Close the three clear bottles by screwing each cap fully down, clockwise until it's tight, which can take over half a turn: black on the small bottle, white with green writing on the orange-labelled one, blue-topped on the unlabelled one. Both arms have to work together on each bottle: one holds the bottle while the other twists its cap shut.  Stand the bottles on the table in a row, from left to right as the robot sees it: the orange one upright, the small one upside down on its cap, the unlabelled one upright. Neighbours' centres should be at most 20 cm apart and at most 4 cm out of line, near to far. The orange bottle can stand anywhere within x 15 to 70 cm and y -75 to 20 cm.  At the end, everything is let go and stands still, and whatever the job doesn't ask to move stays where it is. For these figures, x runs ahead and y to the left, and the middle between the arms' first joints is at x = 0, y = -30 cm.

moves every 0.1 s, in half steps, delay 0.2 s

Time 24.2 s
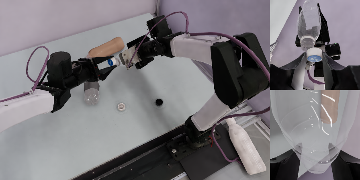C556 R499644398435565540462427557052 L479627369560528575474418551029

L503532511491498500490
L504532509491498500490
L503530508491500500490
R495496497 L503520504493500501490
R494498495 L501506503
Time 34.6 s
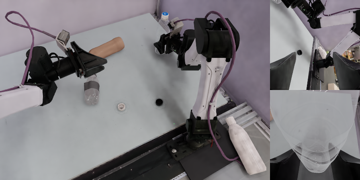C556 R528659435441513580580502559052 L472623364583502555528413460073

R502486501
R501486503
R503486504
R503488504
R503488504
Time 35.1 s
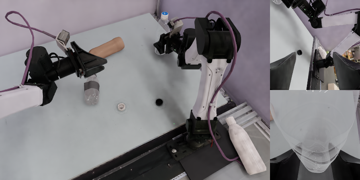C556 R528659434441516579580503559052 L472623364583502555528413460073

R503488504
R503484504
R503480504
R503482504
R502482505
R502482505
R502482505
R502482505
R502482505506500501490
R502482505
R502482505
R502484505
R502486505
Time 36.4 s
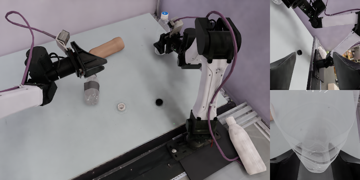C556 R528658434441516579580503559052 L472623364583502555528413460073

R503490504
R503490504
R501490503
R498492504
R498492504
R499494502
R501496503
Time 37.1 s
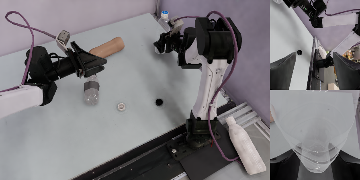C556 R528657434441515579580503560052 L472623364583502555528413460073

hold
hold
hold
R499500502500500500535
R499498502500500500535
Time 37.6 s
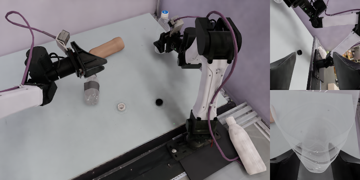C556 R528657434440514579580502560052 L472623364583502555528413460073

R500500500500500500532
hold
hold
hold
hold
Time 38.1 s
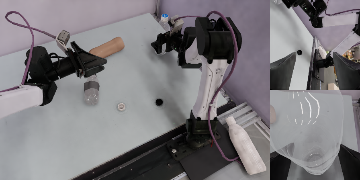C556 R528656434440514579580502560086 L472623364583502555528413460073

R515496481
R529490461
R540484415490500497500
R545488375481500497500
R510506343461498493500
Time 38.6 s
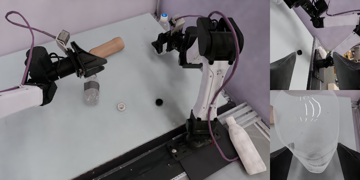C556 R531653431441512580580502560086 L472623364583502555528413460073

R473528331443496488500
R447558324425496479500
R436586316414496471500
R450608305405498457500
R471622296399500447500
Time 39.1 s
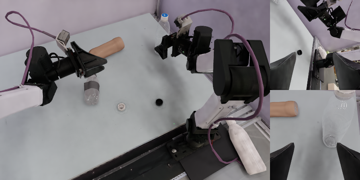C556 R525639405439525575578506562086 L472623364583502555528413460073

R500614291398500431500
R522586293406498420500
R557572309417492408500
R586572317424488400500
R592594365439494419500
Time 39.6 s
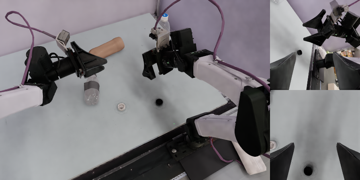C556 R515646372448569550575510565086 L472623364583502555528413460073

R582606407455498438500
R562586446469500459500
R546568463479500471500
R536546474482500477500
R531538475485498481500
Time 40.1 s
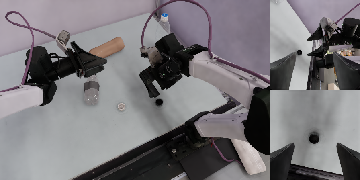C556 R523655358469589533575502566086 L472623364583502555528413460073

R529538474485498481500
R527538474485496481500
R526536475486498484500
R519524481490498488500
R510510489495498493500
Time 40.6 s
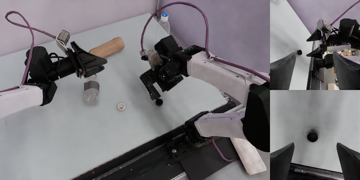C556 R526659356474592528575501566086 L472623364583502555528413460073

R504502497
hold
R497498501
R496496503
R496496503
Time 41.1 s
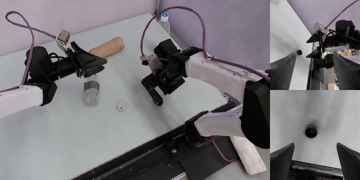C556 R527660355477594526575500566086 L472623364583502555528413460073

R496496503
R496496503
R496496503
R496496503
R496496503
R488510498501500503474
R479524496501500503474
R481524497501502503481
R489534499
R495536502502508501500
R495538504504508502500
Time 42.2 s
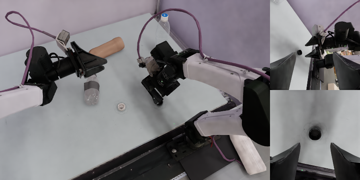C556 R525663354476594525573500569060 L472623364583502555528413460073

R495536504504506502500
R496530507503506504500
R496526507503506504500
R496526507503506504500
R498528504503506504500
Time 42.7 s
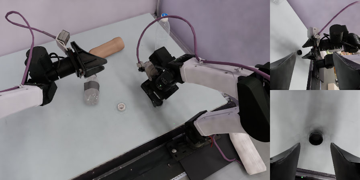C556 R524668354476594525573500568060 L472623364583502555528413460073

R498526504503506504500
R498518504501506503500
R498512504
R498508504
R498506504
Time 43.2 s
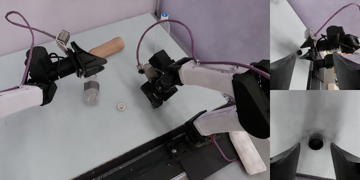C556 R524671354476594525573500568060 L472623364583502555528413460073

R499506502
R500506500
R503506499
R503504499
hold
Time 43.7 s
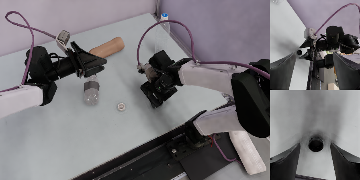C556 R524671354476593526575501567060 L472623364583502555528413460073

hold
hold
hold
R502500501501498498460
R500500500501498498460
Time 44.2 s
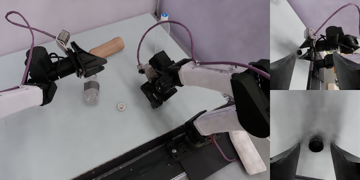C556 R524672354476593526575501566060 L472623364583502555528413460073

R500500500501498498460
R500500500500500500472
R500500500500500500472
R500500500500500500472
R500478500 L488496489
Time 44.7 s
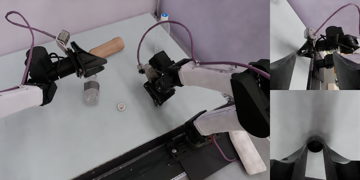C556 R524672354476593527575500566029 L472623364583502555528413460073

R500456500 L474492480
R496410500498502504490 L490490488
R488366505496504507490 L512474502507502499500
R453356507475522527490 L525460504512504499500
R425376497446540544490 L522458505512504499500
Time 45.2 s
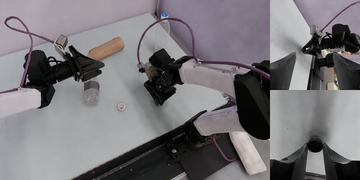C556 R522660356475593528575501566029 L469627364582504557529411464073

R404412486411556558490 L519464503510502498500
R388432478390562565490 L515468501507502499500
R376426483382566567490 L515470501507502499500
R370408491379568568490 L515470501507502499500
R369390504376568566490 L512470502507502499500
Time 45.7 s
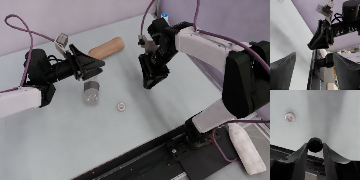C556 R506648360452588497585547524029 L470625364583504556529412463073

R375382514370566563490 L506476501507502499500
R388378525369560558490 L502482501
R399378533369554553490 L498488499
R422386534388542546490 L498490499
R440396532407532540490 L498492499
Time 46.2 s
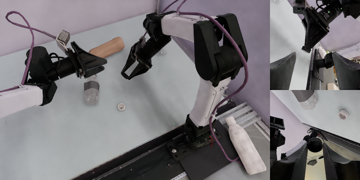C556 R485637366424557470564560452029 L472623364583502555528412461073

R463414524439520531490 L498492499
R477430518463512524490 L498492499
R487444511479506518490 L498492499
R492452507487502516490 L498494499
R495456506492500516490
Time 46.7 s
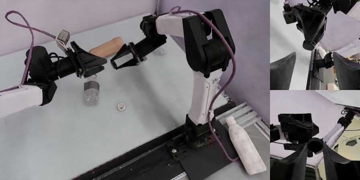C556 R480630368415540465552547429029 L472622364583502555528413460073

R495458506493500514490
R497466505494500512490
R500478500494500508490
R501490498494500503490
R502498496
